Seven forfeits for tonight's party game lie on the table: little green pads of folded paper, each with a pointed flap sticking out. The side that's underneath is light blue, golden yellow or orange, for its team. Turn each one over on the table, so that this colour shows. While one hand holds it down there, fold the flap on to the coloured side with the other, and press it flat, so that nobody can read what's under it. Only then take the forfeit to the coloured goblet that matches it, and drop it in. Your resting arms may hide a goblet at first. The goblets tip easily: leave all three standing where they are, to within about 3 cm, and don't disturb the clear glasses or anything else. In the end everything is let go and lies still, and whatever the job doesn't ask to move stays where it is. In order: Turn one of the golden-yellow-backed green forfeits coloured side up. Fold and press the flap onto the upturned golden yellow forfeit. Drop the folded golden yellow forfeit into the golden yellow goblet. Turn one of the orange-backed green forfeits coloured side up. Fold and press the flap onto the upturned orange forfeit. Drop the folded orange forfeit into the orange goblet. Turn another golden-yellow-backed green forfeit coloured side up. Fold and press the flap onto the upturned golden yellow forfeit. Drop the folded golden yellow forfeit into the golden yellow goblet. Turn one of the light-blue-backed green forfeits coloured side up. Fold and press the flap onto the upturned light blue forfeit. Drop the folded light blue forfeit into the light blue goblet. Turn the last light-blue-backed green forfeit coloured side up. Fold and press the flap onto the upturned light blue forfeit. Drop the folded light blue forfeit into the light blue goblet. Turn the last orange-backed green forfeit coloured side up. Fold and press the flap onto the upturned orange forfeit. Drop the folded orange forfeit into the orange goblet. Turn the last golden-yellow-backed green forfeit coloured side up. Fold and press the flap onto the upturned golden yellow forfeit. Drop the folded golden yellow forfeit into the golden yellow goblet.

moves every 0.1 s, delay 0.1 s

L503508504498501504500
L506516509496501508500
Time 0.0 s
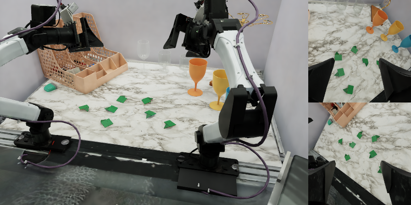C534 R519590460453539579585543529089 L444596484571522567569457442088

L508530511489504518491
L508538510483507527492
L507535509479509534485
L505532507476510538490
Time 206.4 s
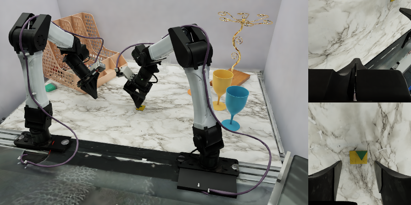C534 R483664489457589517527494596062 L438655485560578484574438476000

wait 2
R501506499498500499500
R501511499497500499500
R501515499497500498500
R500514500497499498500
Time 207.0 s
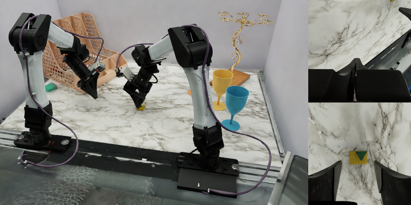C534 R483666489457589517527495596062 L438655485560578484574438476000

R500511501
R499509502498500499500
R499508502
R499508503498500499500
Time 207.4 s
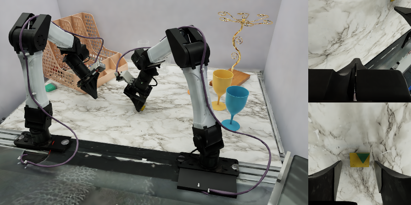C534 R484669488459590514526497596062 L438655485560578484574438476000

R499507502
R499506502
R500503501499500500494
R500502501499500500494
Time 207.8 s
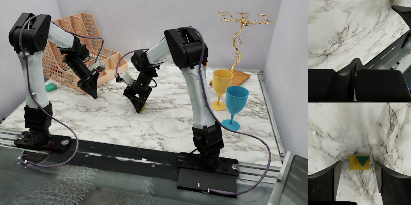C534 R484671489460591513526498597062 L438655485560578484574438476000

R500502501499500500490
R500502501499501500494
R500502501
R500502501
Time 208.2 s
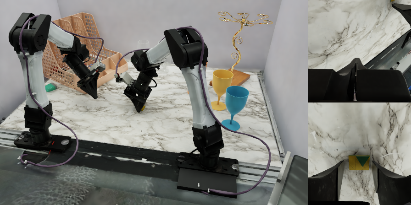C534 R483671489460591513526498597052 L438655485560578484574437476000

R500502500
R501502499
R501502499499500499483
R501502499499500499483
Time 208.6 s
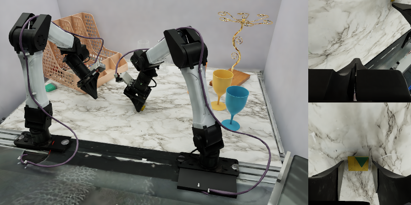C534 R483671489459590513526498597050 L438655485560578483574437476000

R501502499499500499487
R502502499
R502502498
R502502498
R502502498499500499506
R502502498
R502502498
R501502498
R502502498
R502502498
R502502498
R501502498
R506491491496500498500 L497491493497500501500
R511481484493500496500 L494483486495501501500
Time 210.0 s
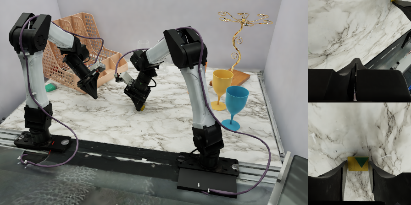C534 R483671489459591513526498597039 L438655485560578483574437476000

R516460482492500496500 L488471478496501501537
R516438484494499497500 L482460474498502500537
R519416493499502502500 L481456478503501499540
R523399500503504506500 L481459480505501499540
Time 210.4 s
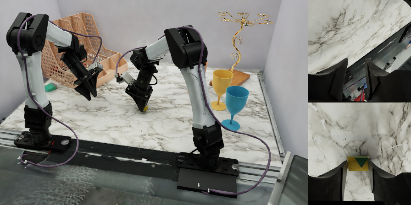C534 R487667484466594503526506596039 L435650480559578479575437480037

R533395505506509510500 L486470486504501499540
R539399505507512512500 L489479490503501500535
R545411502507515514500 L493487495503500500514
R548419499507517515500 L496490500504500500507
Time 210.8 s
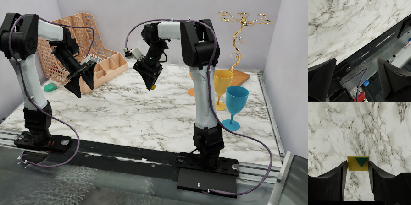C534 R497641488463592513536502593039 L431643475560578481575437479084

R553425501509520517500 L497491502505500500500
R556427503512522518500 L498493502504500500500
R561432505515523519500 L498493502504500500500
R563436507517524518500 L498493502504500500500
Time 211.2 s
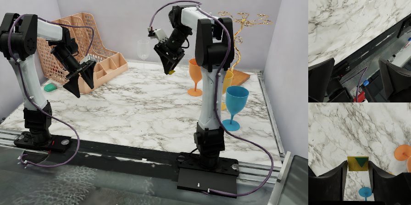C534 R517624491459587527557501582039 L431642475560578481575437479088

R567444508520524517500 L498493502504500500500
R569451510521524516500 L498493502504500500500
R570464511522522513500 L498494501503500500500
R571474511523521511500 L498496501
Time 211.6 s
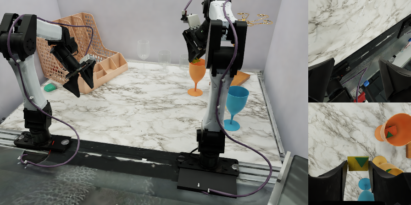C534 R543612493462578550579499561039 L430641475560578483575437478088

R563490510520516507500 L499498501
R556498509519512505500
R541503509516506502500
R529506508514501501500
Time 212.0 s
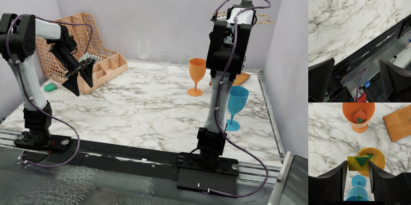C534 R566616493471571564592500540039 L430640476560578484575438477088

R517505506511498501500
R509506505508497501500
R503502505507497501500
R499497506507497501500
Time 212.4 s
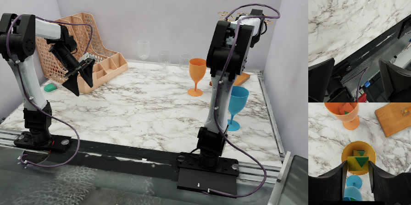C534 R573622493473570567593501536039 L430640476560578484575438477088

R497491506508496500500
R497488507509496500500
R497488506509496500500
R497489506509497501500
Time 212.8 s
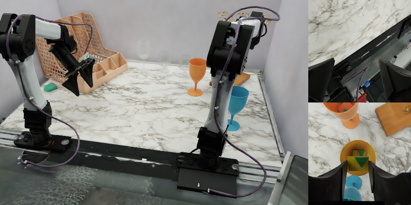C534 R574623493473570566593501537039 L430640476560578484575438477088

R497489505507497500500
R497489503506498500500
R498489501505499499500
R499491500503499499500
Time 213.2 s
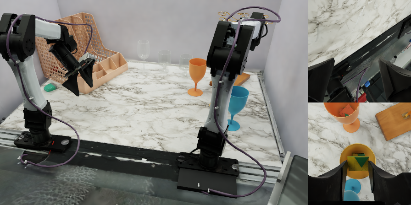C534 R573623495470566569592501539039 L430640476560578484575438477088

R499495499
hold
R501502499
R501502499
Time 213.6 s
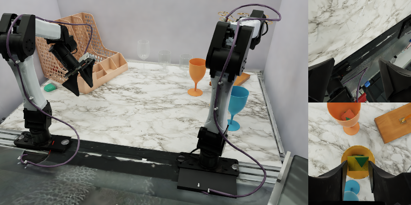C534 R573620495470564571592498540039 L430640476560578484575438477088

R501502499
R501502499
R501502499
R501502499
R501502499
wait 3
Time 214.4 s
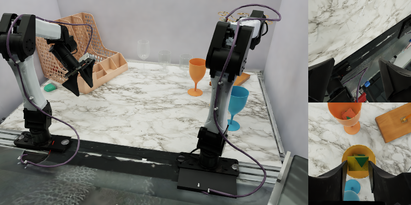C534 R572621494470564570592499540039 L430640476560578484575438477088

R502500501
R502500501
R502500501
hold
hold
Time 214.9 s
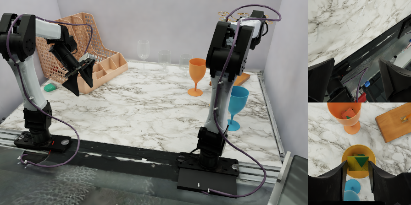C534 R573621494470565570592500540039 L430640476560578484575438477088

R501499501500501499514
R501500501500501500514
R500500501500501500512
hold
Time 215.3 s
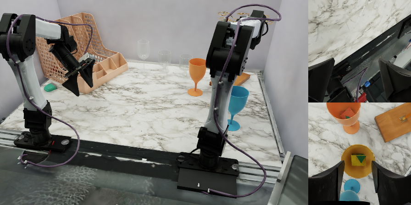C534 R573621494470565570592499540052 L430640476560578484575438477088

hold
hold
hold
R498500499
R498501498499500501500
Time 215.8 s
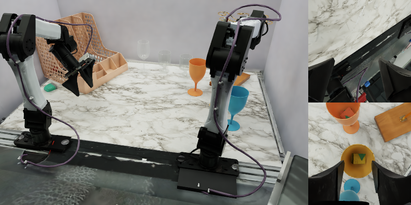C534 R573621494471565570592499539053 L430640476560578484575438477088

R495495492498499502500
R493490487496499503500
R489478477496499502515
R487468469497499502515
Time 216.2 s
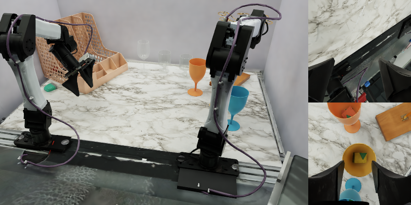C534 R572620493470566569592501539054 L430640476560578484575438477088

R487466466499499501528
R488464465501499500518
R491470473503499499517
R492477480503498499505
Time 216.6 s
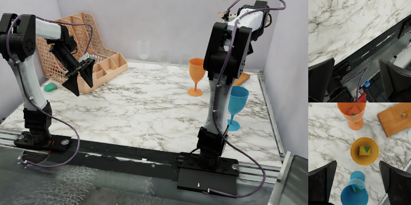C534 R571610486472566569593500538084 L430640476560578484575438477088

R493488488502498500500
R494493492501497501500
R494495494501497501500
R494494494502497501500
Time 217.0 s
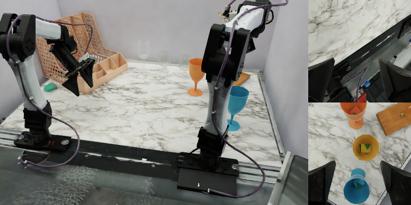C534 R571607484473566570593499537088 L430640476560578484575438477088

R495494495502498501500
R495494495502498501500
R494494496502498501500
R494495497
